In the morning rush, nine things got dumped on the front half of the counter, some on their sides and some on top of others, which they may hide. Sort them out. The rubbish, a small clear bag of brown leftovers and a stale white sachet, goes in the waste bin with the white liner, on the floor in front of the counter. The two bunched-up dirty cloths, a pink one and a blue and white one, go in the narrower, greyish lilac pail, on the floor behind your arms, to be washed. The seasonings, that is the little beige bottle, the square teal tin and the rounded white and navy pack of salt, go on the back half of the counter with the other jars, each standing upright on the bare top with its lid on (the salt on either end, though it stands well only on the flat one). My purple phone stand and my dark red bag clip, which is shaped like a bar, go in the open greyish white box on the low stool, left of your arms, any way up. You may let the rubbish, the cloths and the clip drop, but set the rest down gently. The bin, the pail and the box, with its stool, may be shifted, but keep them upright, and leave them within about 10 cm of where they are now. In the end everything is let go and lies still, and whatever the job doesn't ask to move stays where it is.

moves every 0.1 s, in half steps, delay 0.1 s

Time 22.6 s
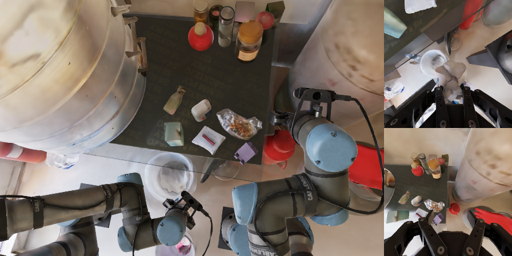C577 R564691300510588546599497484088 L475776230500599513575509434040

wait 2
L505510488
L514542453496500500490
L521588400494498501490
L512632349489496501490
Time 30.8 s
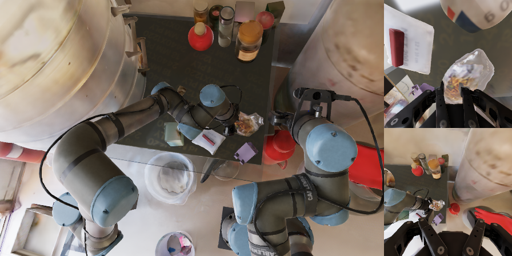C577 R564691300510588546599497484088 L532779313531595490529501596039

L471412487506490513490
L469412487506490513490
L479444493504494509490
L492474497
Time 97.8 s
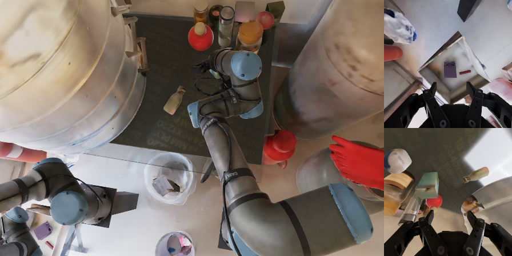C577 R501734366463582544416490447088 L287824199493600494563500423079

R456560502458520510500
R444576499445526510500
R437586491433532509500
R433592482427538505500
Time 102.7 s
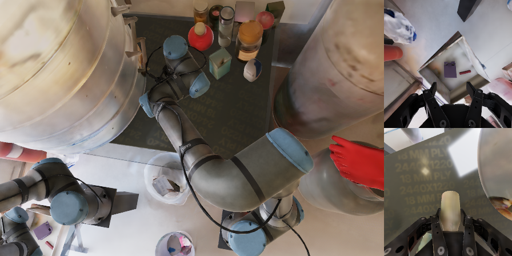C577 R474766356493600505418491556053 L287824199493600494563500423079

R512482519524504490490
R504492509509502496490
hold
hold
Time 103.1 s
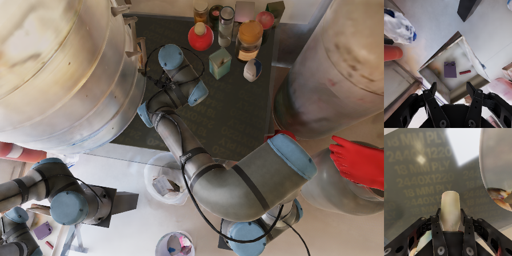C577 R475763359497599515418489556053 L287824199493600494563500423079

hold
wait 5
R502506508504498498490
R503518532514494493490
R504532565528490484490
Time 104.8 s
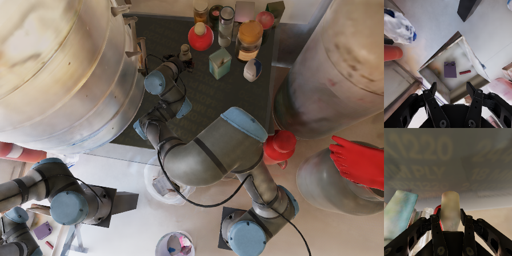C577 R479774392528568568409497541053 L287824199493600494563500423079

R510500511520502486490
R504500503508500494490
hold
hold
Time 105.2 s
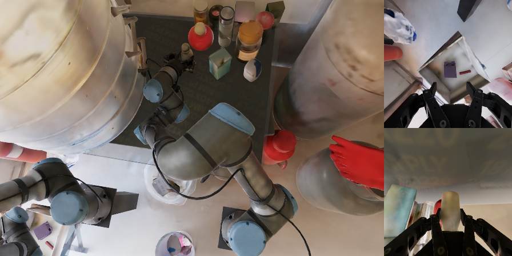C577 R481774394533557575409500541053 L287824199493600494563500423079

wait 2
R499502498
R499504498
R499504498
R499504498
R499504498
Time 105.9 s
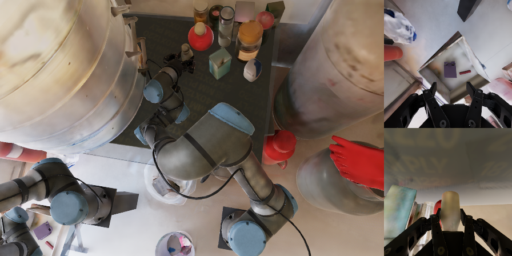C577 R481774394533557575409500541053 L287824199493600494563500423079

R499504498
R500504500
R500504500
R501506502
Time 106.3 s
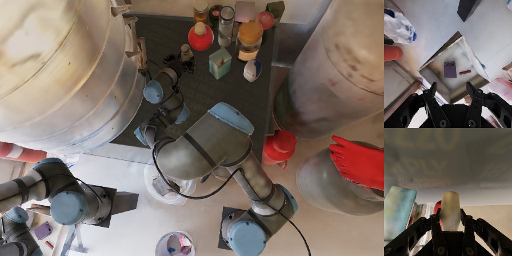C577 R481775394533558575409500541053 L287824199493600494563500423079

hold
R501504502
R500502500
R500504500
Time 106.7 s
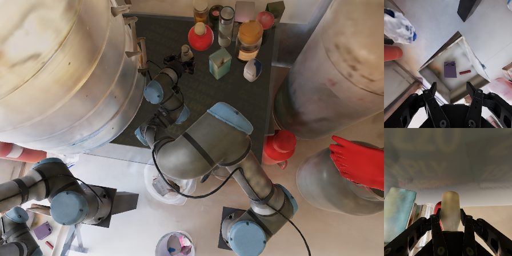C577 R481776394533558575409500541053 L287824199493600494563500423079

R501504502
R501506502
R501504502
hold
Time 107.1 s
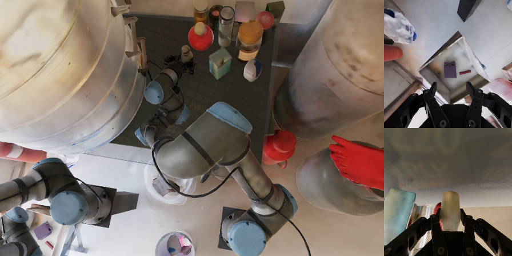C577 R481777394533558575409500541053 L287824199493600494563500423079

R500502500
R500502500
R500504500
hold
R500504500
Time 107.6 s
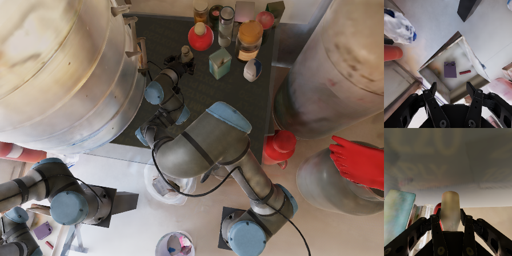C577 R481777394533557575409500541053 L287824199493600494563500423079

R500500500
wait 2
R500498500
R500496500
R500494500
R500494500
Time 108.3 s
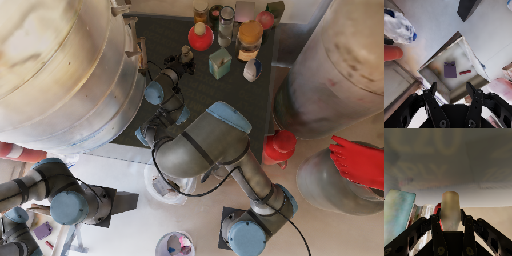C577 R481777394534557575409500541053 L287824199493600494563500423079

R498494501
R498496501
R498496501
R500496500
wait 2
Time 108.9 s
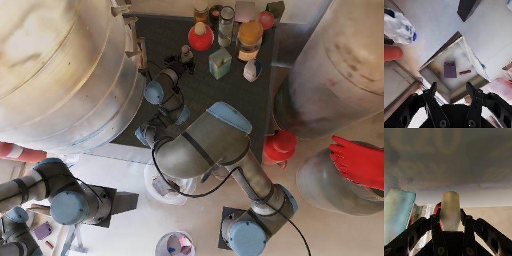C577 R481777394533557575409500541053 L287824199493600494563500423079

hold
hold
R500498500500500500535
R500496500500500500535
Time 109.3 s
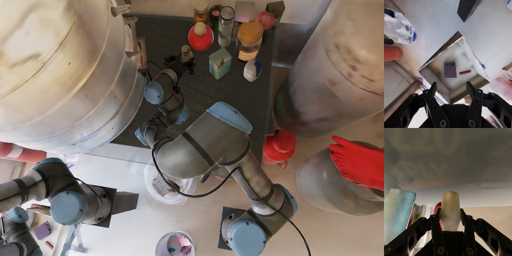C577 R481777394533557575409500541053 L287824199493600494563500423079

R500496500500500500535
R500500500500500500527
R492462479500500500515
R482424460
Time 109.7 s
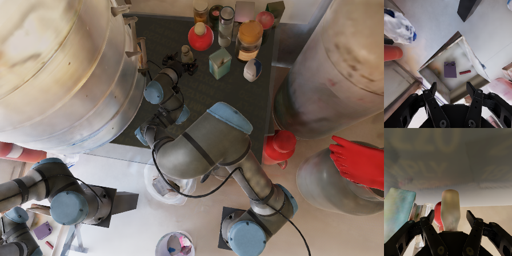C577 R481776393533557575409500541086 L287824199493600494563500423079

R474394444
R474396444
R484434463
R493472486
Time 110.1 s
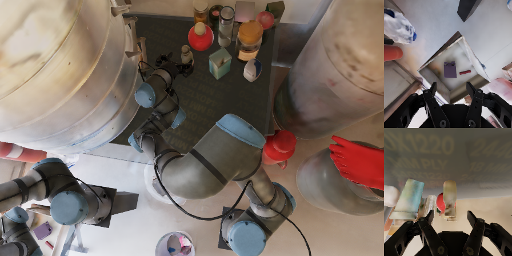C577 R477759384533557575409499541088 L287824199493600494563500423079

hold
hold
hold
hold
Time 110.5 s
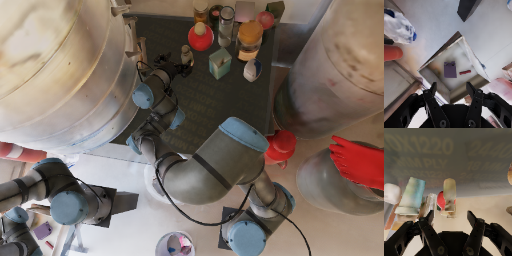C577 R476757383533557575409499541088 L287824199493600494563500423079

hold
hold
hold
hold
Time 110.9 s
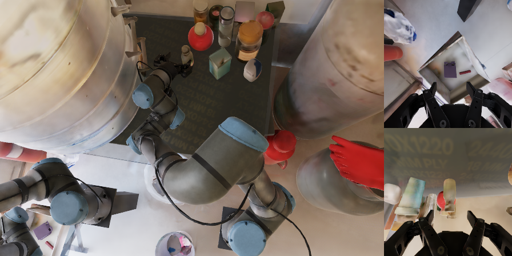C577 R476757384533557575409500541088 L287824199493600494563500423079

hold
hold
hold
hold
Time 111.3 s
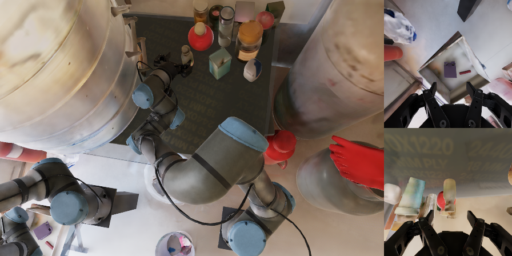C577 R476757384533557575409500541088 L287824199493600494563500423079

done
